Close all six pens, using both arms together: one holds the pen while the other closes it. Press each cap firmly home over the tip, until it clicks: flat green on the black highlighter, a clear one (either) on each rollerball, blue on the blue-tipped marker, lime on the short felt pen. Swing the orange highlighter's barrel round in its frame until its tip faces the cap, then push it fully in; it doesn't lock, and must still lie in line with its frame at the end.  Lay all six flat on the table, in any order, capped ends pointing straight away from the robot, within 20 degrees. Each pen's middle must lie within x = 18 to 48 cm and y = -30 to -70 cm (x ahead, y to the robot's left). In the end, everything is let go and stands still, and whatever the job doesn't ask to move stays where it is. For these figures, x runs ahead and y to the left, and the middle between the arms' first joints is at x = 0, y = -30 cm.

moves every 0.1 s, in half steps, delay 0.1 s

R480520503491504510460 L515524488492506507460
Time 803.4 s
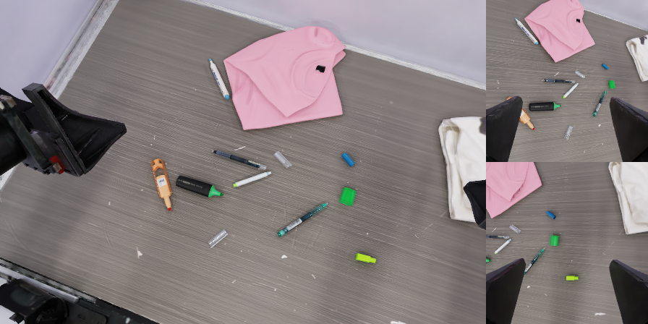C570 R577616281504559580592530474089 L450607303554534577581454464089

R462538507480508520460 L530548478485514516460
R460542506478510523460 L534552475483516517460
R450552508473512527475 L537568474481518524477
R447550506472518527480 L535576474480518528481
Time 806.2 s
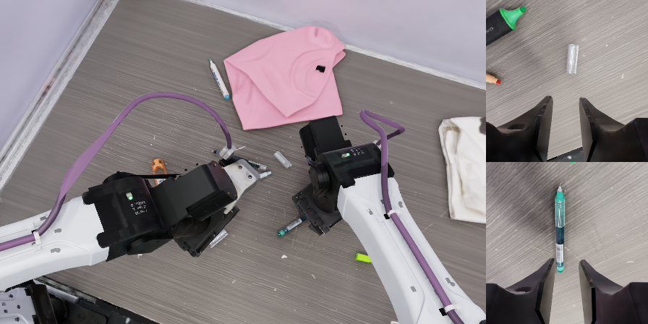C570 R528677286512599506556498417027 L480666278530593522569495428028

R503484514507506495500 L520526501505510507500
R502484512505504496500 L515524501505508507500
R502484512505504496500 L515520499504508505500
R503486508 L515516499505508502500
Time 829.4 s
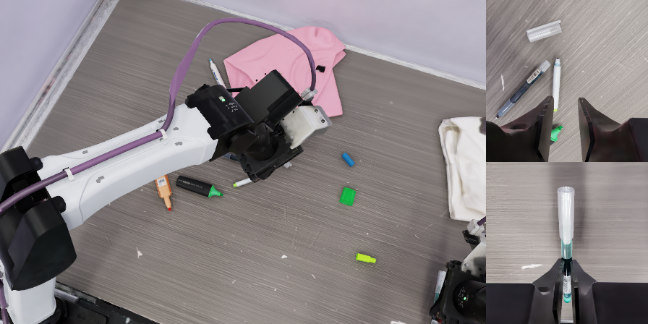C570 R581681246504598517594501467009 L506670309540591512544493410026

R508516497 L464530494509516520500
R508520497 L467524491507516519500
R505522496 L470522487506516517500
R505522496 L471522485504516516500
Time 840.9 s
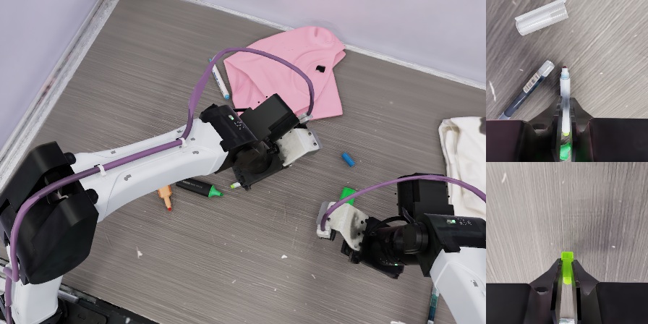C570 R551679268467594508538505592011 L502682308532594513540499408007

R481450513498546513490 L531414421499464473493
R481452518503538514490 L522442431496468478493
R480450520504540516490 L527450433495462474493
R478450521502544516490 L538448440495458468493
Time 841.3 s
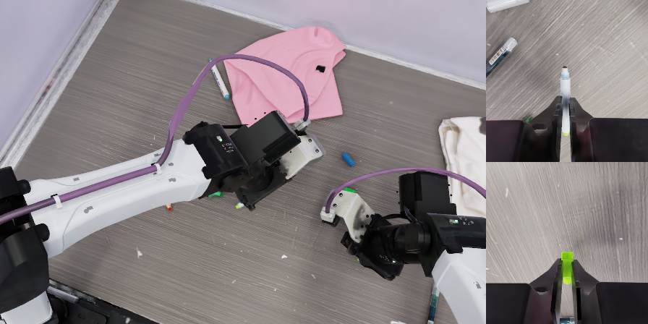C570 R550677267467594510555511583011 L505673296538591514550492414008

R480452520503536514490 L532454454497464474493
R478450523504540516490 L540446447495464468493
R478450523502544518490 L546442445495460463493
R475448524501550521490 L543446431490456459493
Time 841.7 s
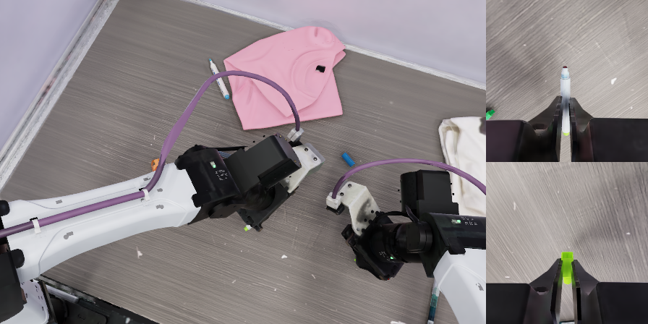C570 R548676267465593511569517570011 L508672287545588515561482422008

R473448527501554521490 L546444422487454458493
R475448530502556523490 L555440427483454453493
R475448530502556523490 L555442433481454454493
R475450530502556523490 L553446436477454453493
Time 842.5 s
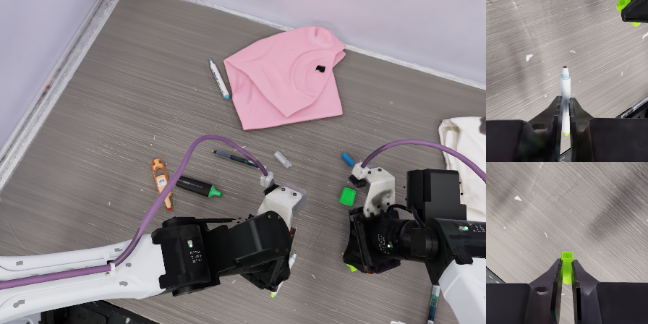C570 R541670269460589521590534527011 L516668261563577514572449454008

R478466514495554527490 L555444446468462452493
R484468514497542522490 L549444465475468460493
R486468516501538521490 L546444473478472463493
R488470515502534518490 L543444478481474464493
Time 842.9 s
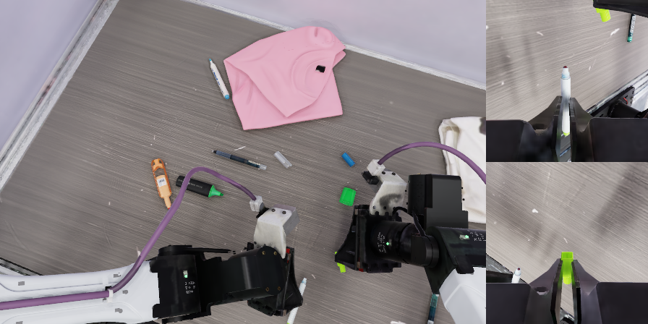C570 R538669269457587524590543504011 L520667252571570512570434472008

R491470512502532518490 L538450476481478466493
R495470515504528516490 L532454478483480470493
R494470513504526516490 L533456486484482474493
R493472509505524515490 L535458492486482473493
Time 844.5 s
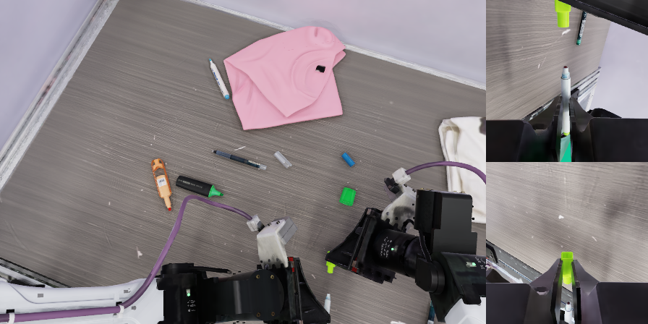C570 R534665268454582533580555476011 L529662245583555510555416499008

R499498503 L504494505
L501496502
hold
hold
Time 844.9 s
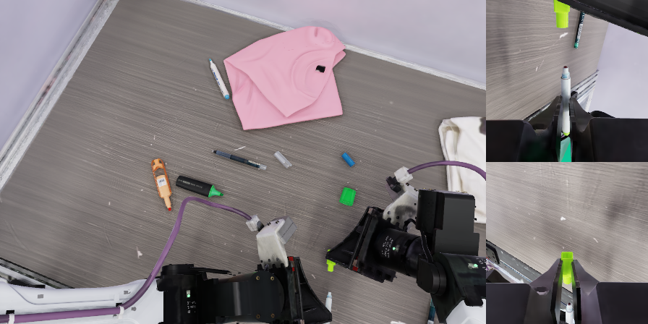C570 R534665269453582534580555476011 L529662246583554512554416499008

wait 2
R504500494
R507498491
R507498489
R505500485
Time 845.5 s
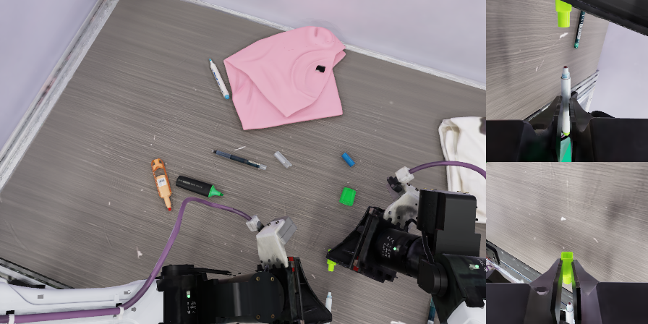C570 R534664269454581535580556476011 L529662246583554512554416499008

R501504480
R499504479
R500504481
R498504484
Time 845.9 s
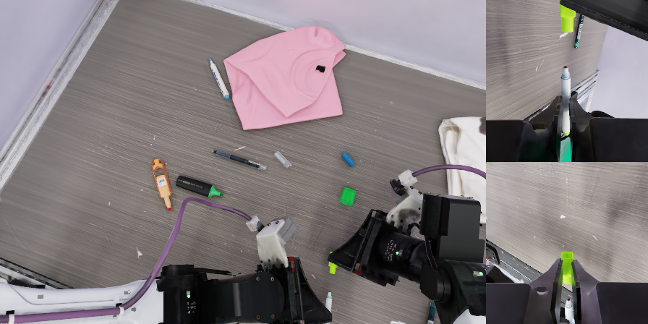C570 R535664267454581536579556476011 L529662246583554512554416499008

R500506483
R499506485
R500506487
R500504487
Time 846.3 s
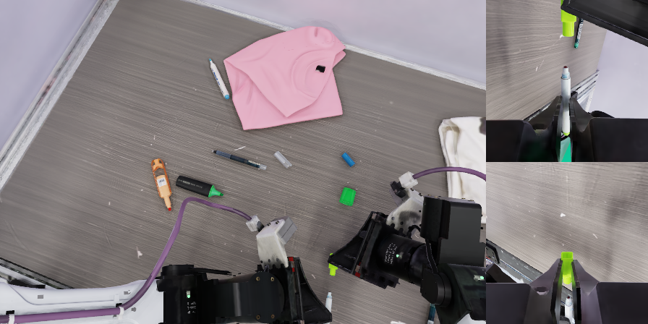C570 R534664267454581536579556476011 L529662246583554512554416499008

R500504487
R500504489
R499504492
R501504496
hold
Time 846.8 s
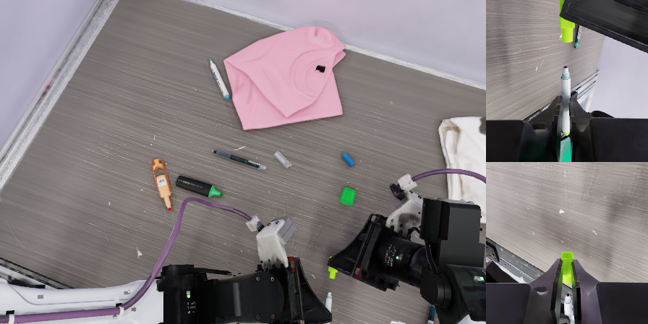C570 R534664265454582534579555475011 L529662246583554512554416499008

hold
hold
hold
R497500499
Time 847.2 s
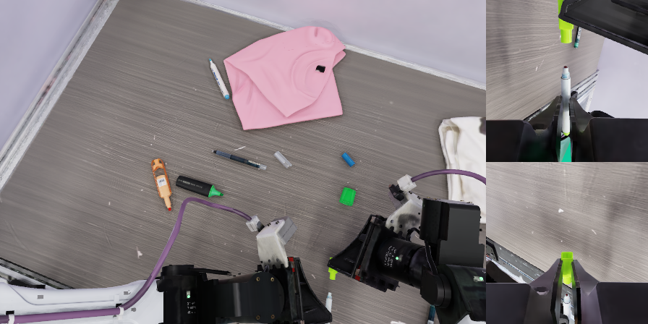C570 R534664265454582534580555476011 L529661246583554512554416499008

R495500498
R495500498
R495500498
R495500498
R494500496
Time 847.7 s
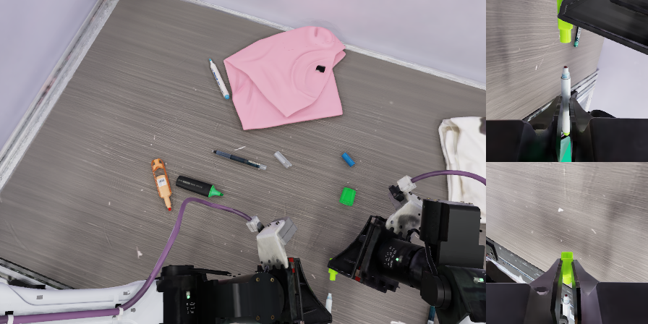C570 R534664265454582534580555476011 L529661246584554512554416499008

R496500495
R495498493 L501500504
R495498493 L501500504
R495500491 L502500506
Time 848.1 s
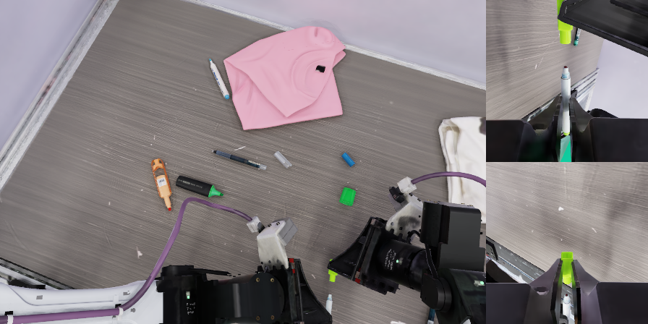C570 R534664264453581535580556476011 L529661245584554511554416499008

R495502493 L499502504
R496502495 L499502504
R497504497
R497504499
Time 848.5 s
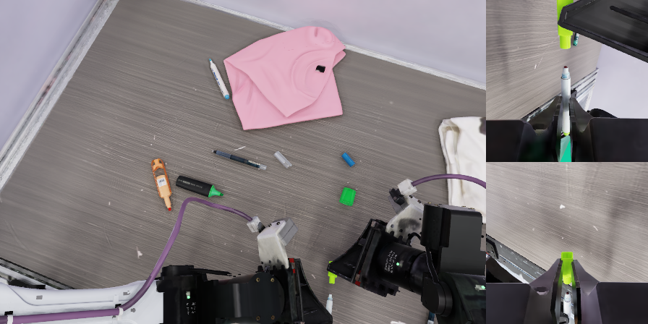C570 R534664264453581535579556477011 L529661245584554511554416499008

R499504498
hold
R502502499 L502502510
L504502518
L506502523
L508502529
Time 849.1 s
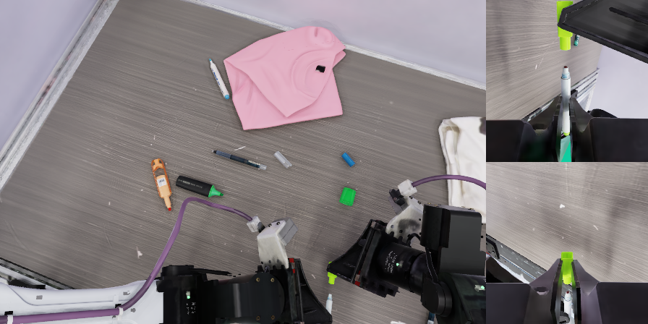C570 R534664263453581535579556476011 L529661246583554511554416499008

R503500501502500499490 L509502531
R505500502 L511502530
R504506482491498499490 L509504543502494499493
R500512460481498500490 L505504556504488499493
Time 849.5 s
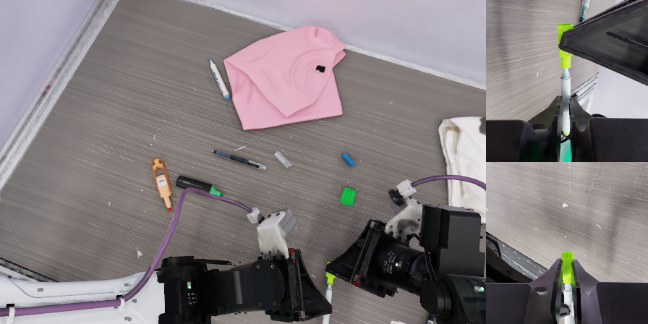C570 R533663263452581535578557476011 L530661250583554512555416499008

R495518440471496502490 L502504570506480500493
R494522425464496500490 L498506582509474501493
R491528405454496502490 L496506601513466502493
R491532386446496503490 L493506622515458501493
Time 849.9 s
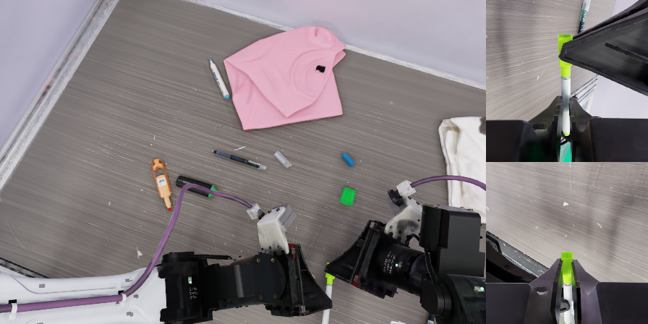C570 R533663263452581534578557476011 L530661251583554513555416499008

R492532388446496503490 L493506622515460501493
R492530390448496502490 L493506617515460501493
R492530390448496502490 L493506617515460501493
R492530390448496502490 L493506617515460501493
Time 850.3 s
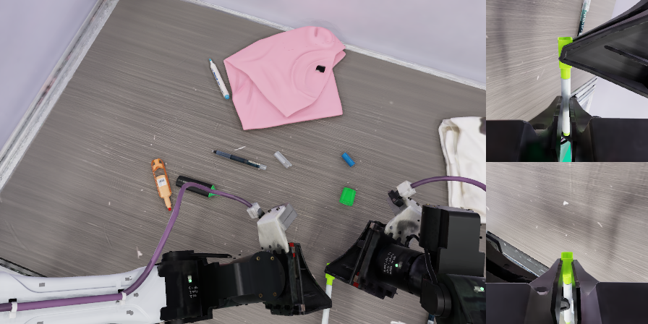C570 R533663263452581534578557475011 L530661251583554512555416499007

R492530390448496502490 L493506617515460501493
R492530390448494502490 L493506617518460502493
R496524418460496502490 L498506588513468502493
R500520441470496500490 L498504566511476500493
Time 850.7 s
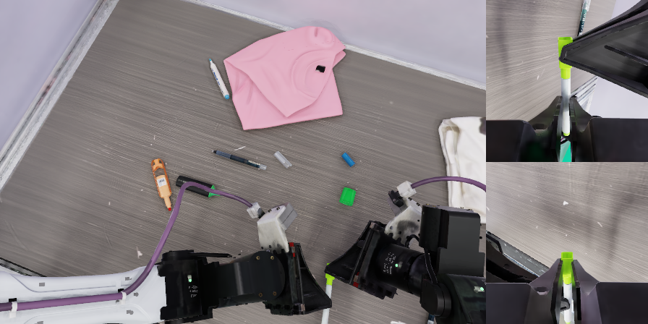C570 R533663263452581534578557474011 L530661251583554512555416499008

R501516457477496500490 L501504551508480499493
R501516457478496499490 L501504551508480499493
R504514469483496500490 L502504540506486500493
R504512482489496498490 L504504528506488498493
R504510488491496499490 L505504519504492499493
R504508494495496498490 L505502513504494499493
R506506500497496497490 L505502509502496499493
R506506506499496498490 L505502502
R508504510501496497490 L506502498501500497493
R507504514503496497490 L505502492
R507502519505496496490 L507502491499502498493
R507502519505496496490 L506502494
R509502518505496496490 L507500495
R509502518505496496490 L507502495
R509502518505496496490 L507500495
R509502518505496496490 L507500495
R509502518505496496490 L507500495
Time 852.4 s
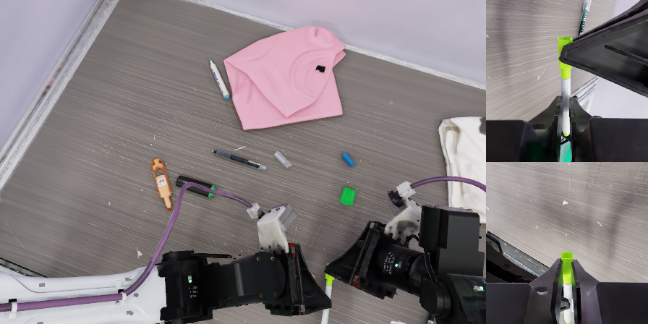C570 R533663263451581533578557474011 L529661251583555512555417499007

R508502516505496496490 L506500494
R509500512505498496490 L505500492
R508498510 L505498492
R507498508 L505496490
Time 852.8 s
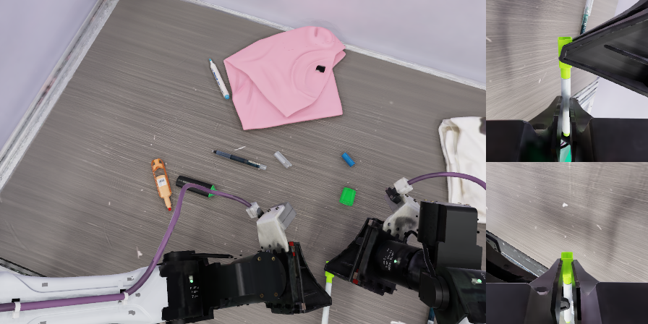C570 R533664264451581533578557476011 L530662252583555514555417499007

R505498509 L505496490
R505498507 L503496490
R505496507 L503496490
R505496507 L503496490
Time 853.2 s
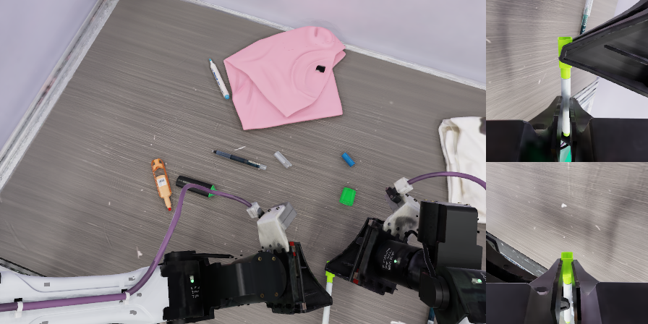C570 R533664264451581533579557476011 L530662252583554514555416499007

R505496507 L501496491
R503498508 L501496491
R502498506 L501496491
R502498506 L501496491
R502498506 L501496491
R501498502 L501498497499502498525
R499500498500500500490 L501498504500500500525
L501498504500500500522
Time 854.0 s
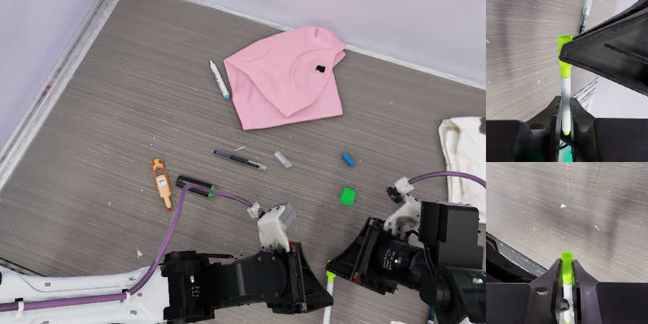C570 R534664265453582534580555477011 L531662251584553512554416499020

R484496486495498508490 L497506520503492503500
R476494481491496512490 L480506526505488507500
R474494480490498514490 L465502527505486507500
R474492480490498514490 L440488524505486509500
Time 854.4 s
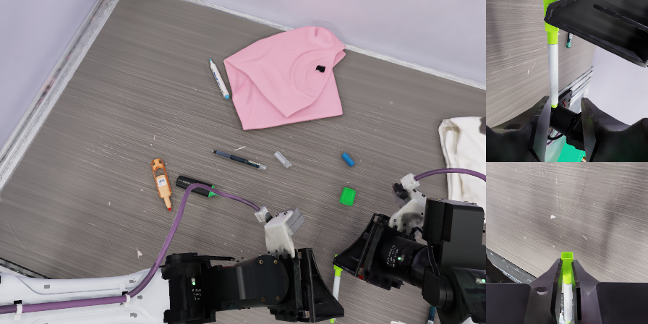C570 R537665266458583537583552478011 L532659248586551508551414498031

R472492480488498515490 L416478520505486509500
R496496478491500503490 L397498537508482523500
R522500477493504492490 L389522557510476535500
R543504478495506485490 L394550572512474545500
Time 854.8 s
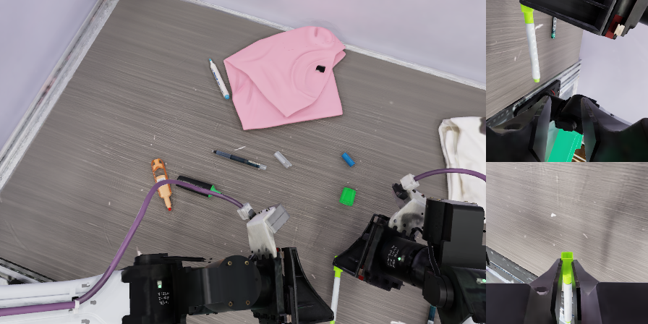C570 R537665266457583536582552478011 L524647247588546508546411497031

R563506481497508474490 L389576587511470555500
R551502484498506477490 L408584580510472552500
R556502484501504472490 L405582585511470554500
R554502485501502472490 L408570582512472551500
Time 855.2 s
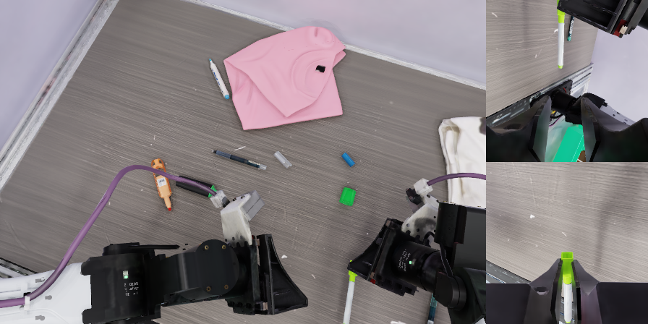C570 R545667264467588535586543473011 L514649252581557512558419498031

R569506486501504468490 L399560596513470553511
R577508483500506464490 L395548604513468553511
R577510483498506465490 L396542601514470550508
R579514482497506463490 L389548600511472554500
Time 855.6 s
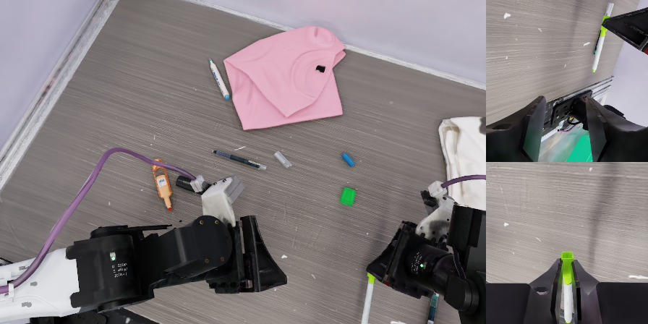C570 R553668264480591536590532471011 L507652261572567518568427501042

R578520480495504462490 L383554595508472557500
R578524480493504462490 L383552593505474556500
R574540482493504462490 L381552590501476557500
R572558482492504465490 L378556586500478558500
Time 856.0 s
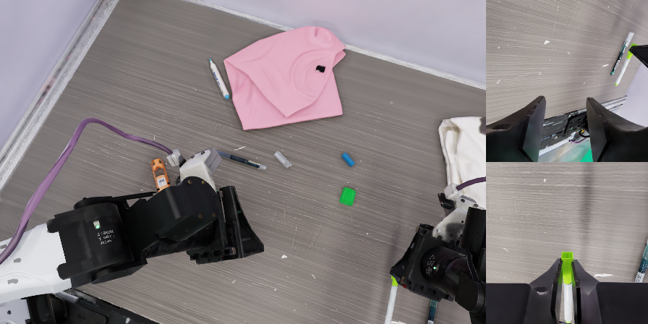C570 R564669263495593536594517469011 L497653272560576524578437506042

R569572479488506468490 L378562580496480559500
R548572480489504476490 L376566575490482561500
R531560487492502484490 L375564571486484560500
R516550490497500491490 L374560569485484559500
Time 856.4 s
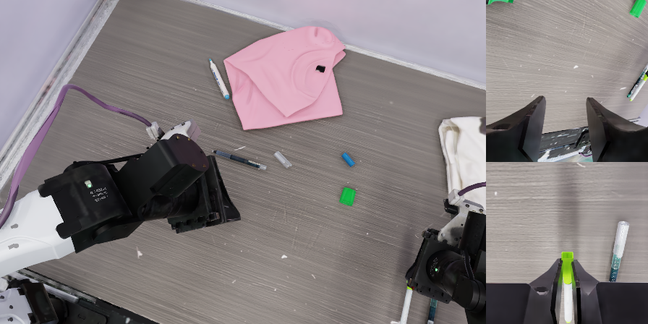C570 R572677261508594532594503467011 L487655284545585527586450513042

R510540492498500494490 L372560563482486555500
R506540487 L371560555477486555500
R503536486 L372558552475488554500
R503534484 L373558550472488551500
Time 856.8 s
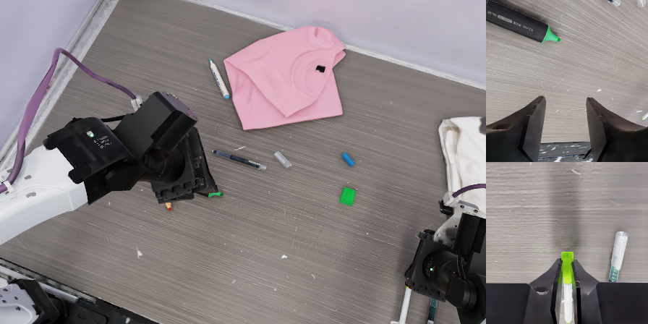C570 R573681262510594534595502467011 L477660297530592524591465520042

R503532484495502498490 L375556543468490548500
R502530482495502498490 L378554533469492545500
R501526480493502498490 L395546515472494540500
R501524480493502498490 L406546504475496537500
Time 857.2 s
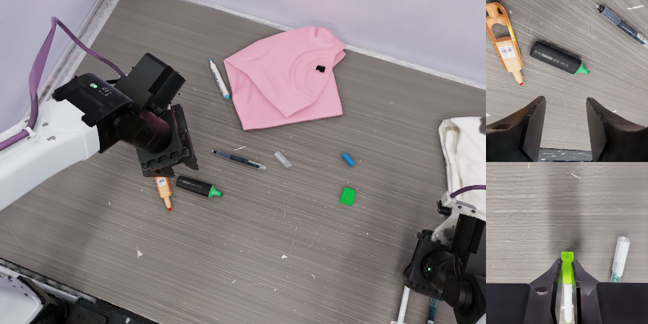C570 R573683263510593534595502467011 L467665307518597517594478527042

R501522478493502498490 L414544497475496532500
R501520478493502498490 L416544498477494532500
R501520478493502498490 L418542498477492530500
R500516481493502498490 L423538492479492529500
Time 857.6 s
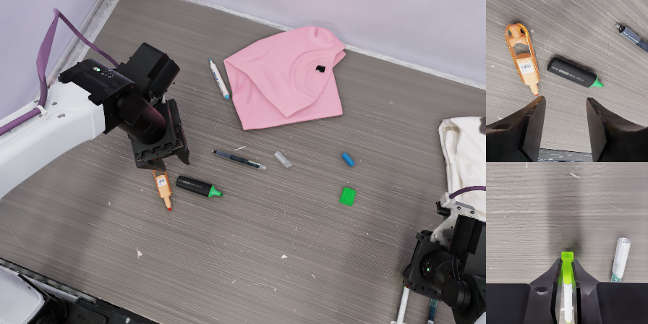C570 R574684262511594534594501467011 L463669311513598511595484528042

R500510489 L428532490480494528500
R501506496 L429530487480494526500
L429530487480494526500
L428530488480492526500
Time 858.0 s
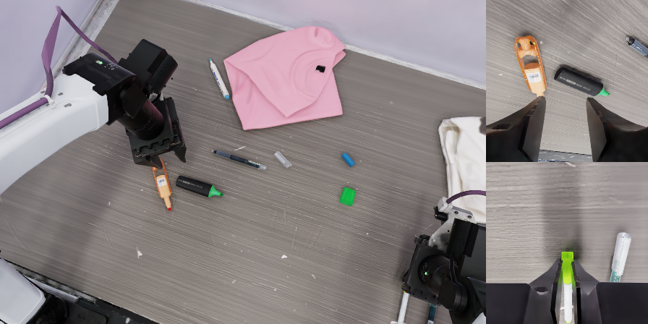C570 R574685260512594531594499467011 L461671313511599509595487529042

L431530485482492526500
L436524481482494526500
L439520477484494525500
L441518477484494525500
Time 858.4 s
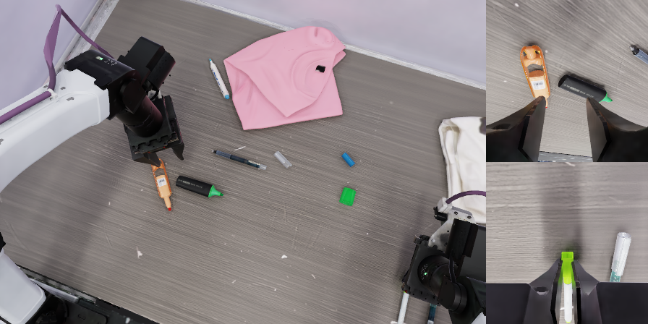C570 R574686260512594531594499467011 L459673315510599508595488529042

L440518475485494524500
L440518475485494524500
L444518475485494523500
L453516476486496520500
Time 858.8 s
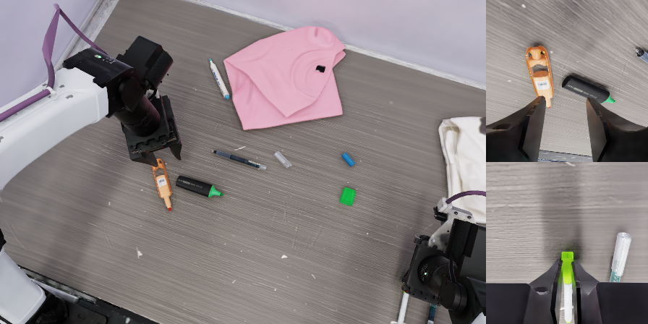C570 R574686260512594531594499467011 L457673315508599506595490531042

L467512478489498517500
L479506482493500511500
L490502489498500505500
L495502493
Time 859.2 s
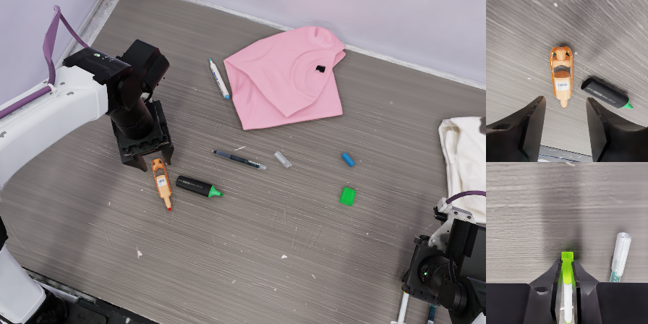C570 R574686260512594531594499467011 L453675312501600501595499532042

L499502496
hold
L503496501
L503496503
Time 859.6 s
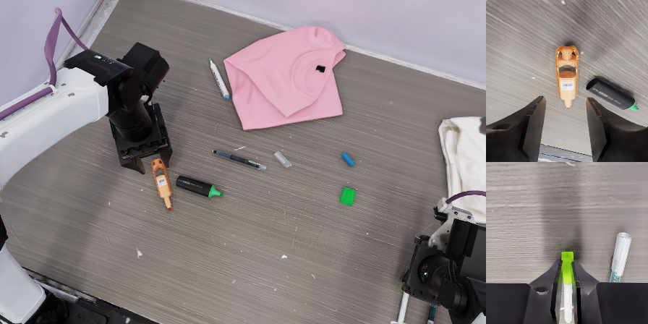C570 R574686260512594531594499467011 L452675311499600500595501532042

L503496503
L503496503
L505496502
L503496503
L504494505
L503494503
L503494503
L503496503
L503498501
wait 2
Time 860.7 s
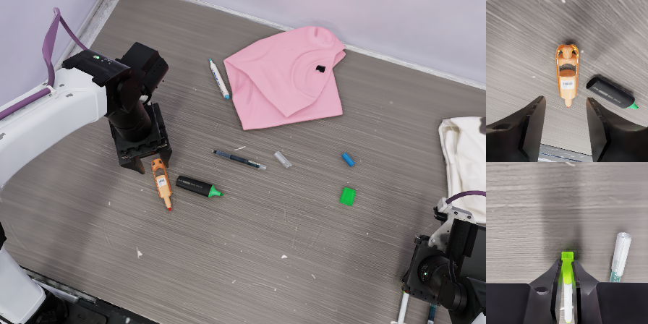C570 R574686260512594531594499467011 L452675311500600500595500532042

R500498500500500500514
R500498500500500500506
R500492500500500500528
R499486498500500500520
R499476498500500500516
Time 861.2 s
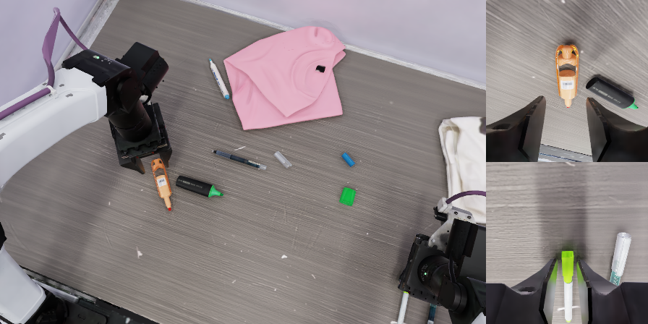C570 R574686260512594531594499467031 L452675311500600501595500532042

R499466496
R499448498
R501430504
R477396502504494494500
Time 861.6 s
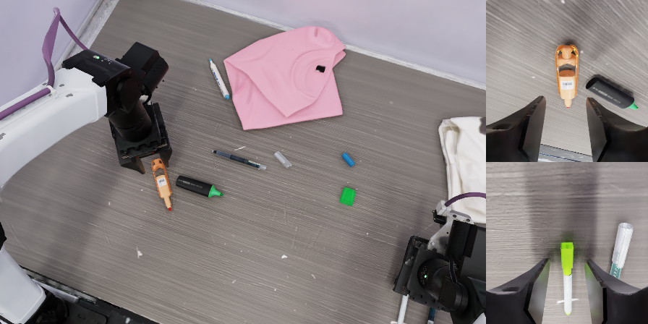C570 R573684258511595528594499467039 L452675312500600501595500532042

R451374494501486491500
R413374478495476485500
R390384465491468480500
R398414452487472477461
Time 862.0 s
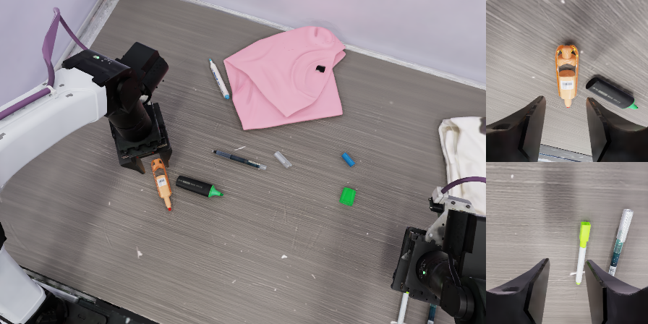C570 R564669260512594532597496476039 L452675312500600501595500532042

R416434450487478477461
R434444454491484476476
R461452467497492480500
R456450473503490480500
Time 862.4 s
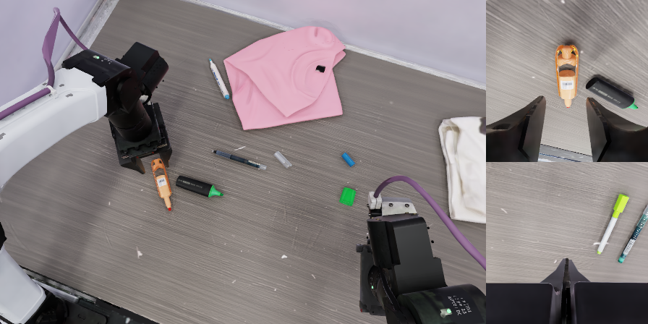C570 R548661254515595528599486494000 L452675312500600501595500532042

R453450475505488479500
R438444476508482476500
R449452482508486482500
R455456482510488480500
